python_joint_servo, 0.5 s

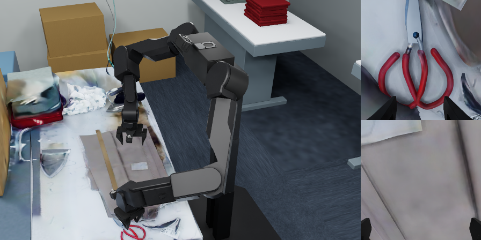R joints -56 41 106 -107 -54 -8 65, 406 -163 75, 1 -1 -100, 94 -35 1, 93. L joints 34 -40 -48 71 40 -44 -71, 529 301 57, 0 -1 -100, -90 -44 0, 44. Torso joints 15. Base. Camera 695 1308 1219, -28 -78 -56, -94 34 0
right.servo_j([-0.984, 0.716, 1.847, -1.859, -0.951, -0.144, 1.130])
right.gripper.move(0.093)
left.servo_j([0.590, -0.705, -0.830, 1.235, 0.698, -0.761, -1.242])
left.gripper.move(0.044)
torso.move(0.015)
base.move(0.000, 0.000, 0.000)

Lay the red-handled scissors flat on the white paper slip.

right.servo_j([-0.984, 0.904, 1.832, -1.874, -1.003, -0.121, 1.063])
right.gripper.move(0.095)
left.servo_j([0.603, -0.715, -0.857, 1.226, 0.704, -0.756, -1.237])
base.move(0.000, 0.000, -0.001)
